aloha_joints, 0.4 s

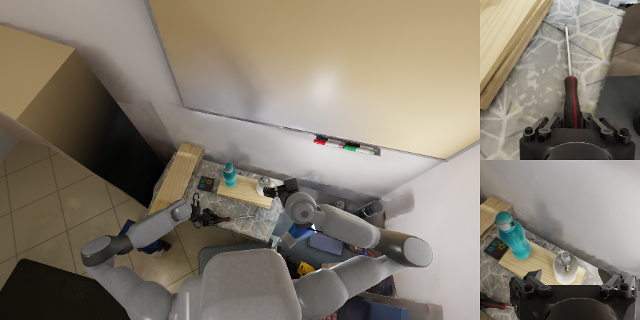R joints 17 14 -35 138 153 -35 79, 417 -204 358, 56 10 -82, 17 -99 0, 89. L joints 5 -39 64 -96 -25 20 37, 362 78 19, -2 -55 -84, -100 3 0, 25. Camera 79 -35 1342, 43 -3 -90, -10 -100 -2
[0.094, -0.675, 1.116, -1.676, -0.440, 0.348, 0.637, 0.28, 0.290, 0.252, -0.607, 2.411, 2.675, -0.610, 1.373, 1.00]

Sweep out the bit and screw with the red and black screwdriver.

[0.210, -0.467, 1.056, -1.816, -0.595, 0.404, 0.401, 0.00, 0.290, 0.252, -0.607, 2.411, 2.675, -0.610, 1.373, 1.00]
